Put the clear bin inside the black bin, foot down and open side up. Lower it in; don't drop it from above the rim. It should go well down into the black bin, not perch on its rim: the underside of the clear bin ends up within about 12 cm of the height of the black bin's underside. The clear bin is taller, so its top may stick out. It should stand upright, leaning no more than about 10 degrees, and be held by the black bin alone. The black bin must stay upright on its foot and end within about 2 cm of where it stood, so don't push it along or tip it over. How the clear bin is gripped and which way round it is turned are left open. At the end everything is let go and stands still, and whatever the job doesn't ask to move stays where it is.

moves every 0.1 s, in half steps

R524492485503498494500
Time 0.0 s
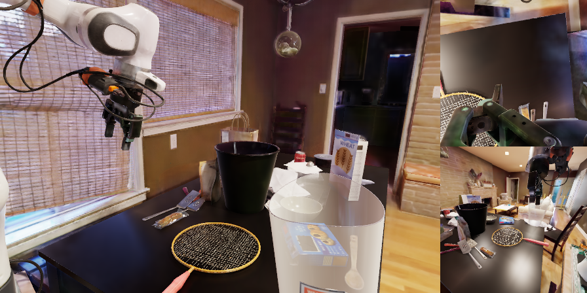C513 R427547429471595505427474563089e375466330

R548484467507498489500
R572478452508496483500
R565476455510496485500
R568476451510496483500
R570476450512496480500
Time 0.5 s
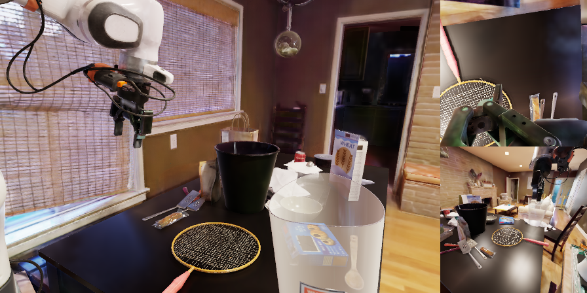C513 R437544422478597508424478561089e373468327

R579478443511494478500
R562484451510496483500
R564486449510494483500
R568488449510494481500
R577486443511494478500
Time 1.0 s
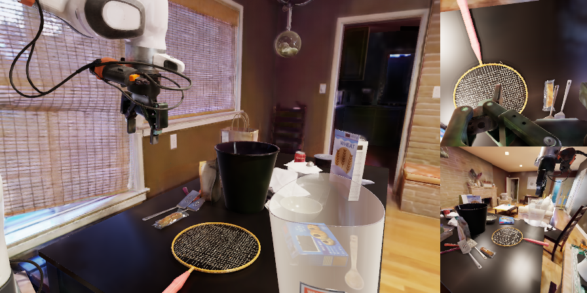C513 R450540414488598513421483558089e370470324

R562490451510496483500
R562490449510496483500
R566490447510494481500
R575490442509494479500
R560492450508494481500
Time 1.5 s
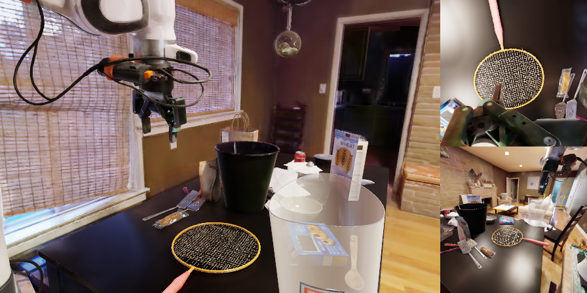C513 R463538405498598518418488556089e368471322

R562494449510494481500
R566494449510494481500
R575496442509494479500
R562496449508494483500
R562498449508494481500
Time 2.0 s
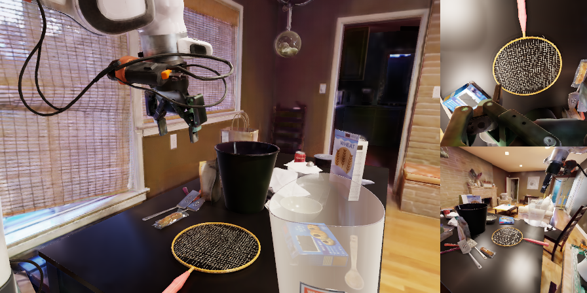C513 R476537397508597523416494554089e367472320

R566498449510494481500
R575498444509494479500
R560500452508494483500
R562502449508494481500
R568502451508494481500
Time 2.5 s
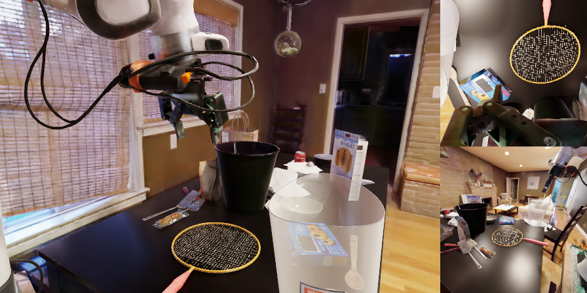C513 R488536389517594529414500551089e367472318

R577504443507494479500
R564506451506494483500
R568508451506494483500
R572508450506494481500
R580508447505494479500
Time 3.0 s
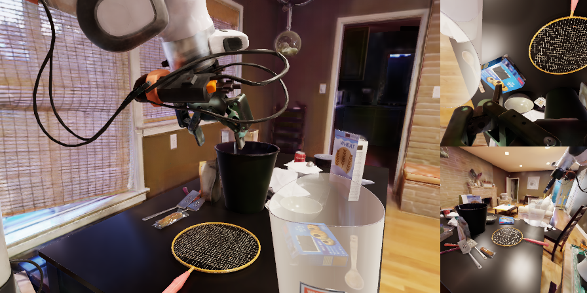C513 R500537379527590534414507550089e370472317

R567506457506494483500
R562506464504494485500
R555502471504494485500
R551500475504494487500
R545498478505494489500
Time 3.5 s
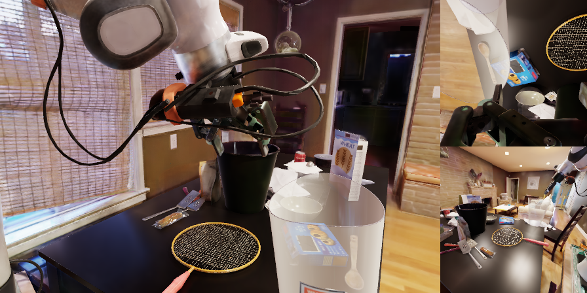C513 R510538372533587537413512548089e373472316

R540498483503496492500
R535496487503496492500
R531496490503496494500
R529496492503496494500
R529496492503496494500
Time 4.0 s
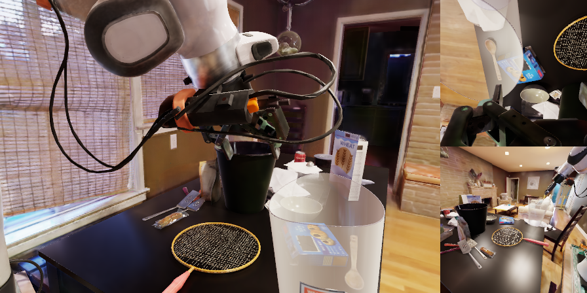C513 R514539369536585539413515548089e376472315

R529496492503496494500
R523496493503498496500
R518496496
R514494498
R512494500
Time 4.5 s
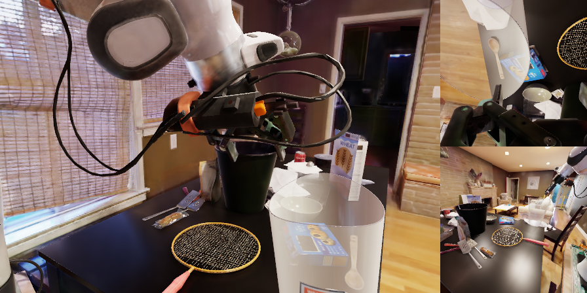C513 R516539368537584539414516548089e377472315

R512494502
R510496501
R506498501
hold
hold
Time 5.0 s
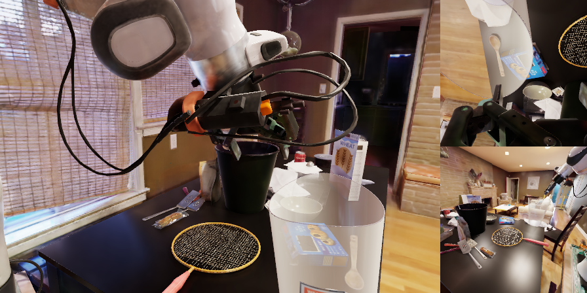C513 R517538368538583540413516547089e378472315

hold
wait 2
R507526509502498500500
R517554518504496497500
R519570524
R522586529504496499500
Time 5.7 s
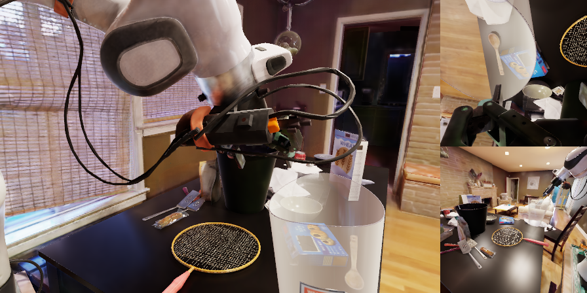C513 R520544370538582543413516546089e382471315

R520586532
R520578530502496500500
R513556520
R513546519
R510538517
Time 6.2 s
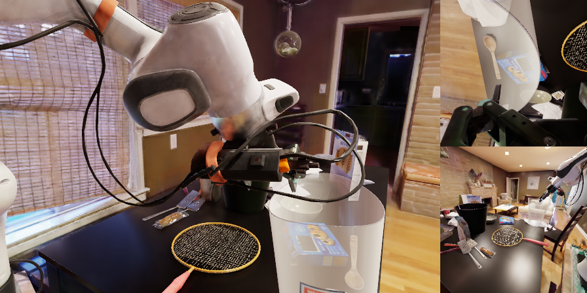C513 R524556375537582544412516545089e392469317

R508536517
R506532515
R506528513
R504524512
R503522510
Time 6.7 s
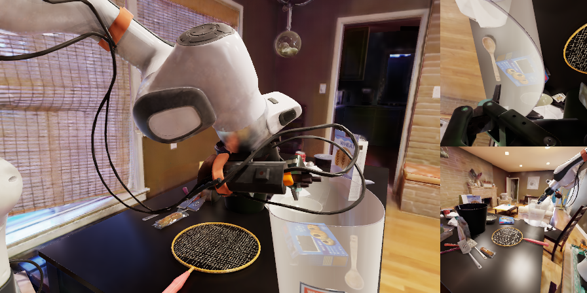C513 R526561377537582544412516545089e397469319

R503520510
R503520510
R501516510
R501512506
R499506504
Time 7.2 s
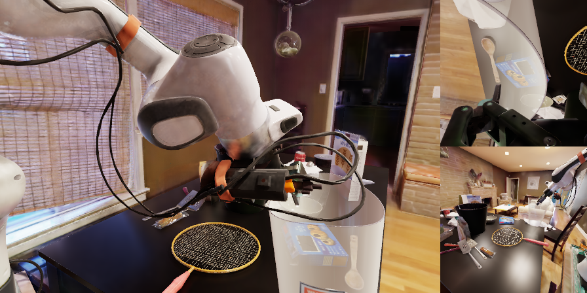C513 R527564378537582544412516545089e399469320

R498502502
hold
hold
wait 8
R498502500502500500460
R498500500502500500460
